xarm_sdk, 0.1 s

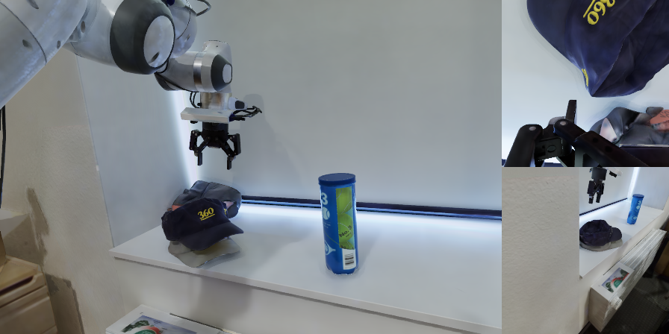R 701 299 215, -6 16 -98, -38 91 17, 88. Camera 21 -444 390, 74 65 -18, 64 -76 -11
arm.set_servo_cartesian([700.7, 298.6, 214.8, 170.0, 0.7, -157.5])
arm.set_gripper_position(850)

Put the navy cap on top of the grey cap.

arm.set_servo_cartesian([702.5, 299.9, 216.5, 169.7, 1.0, -157.2])
arm.set_gripper_position(845)
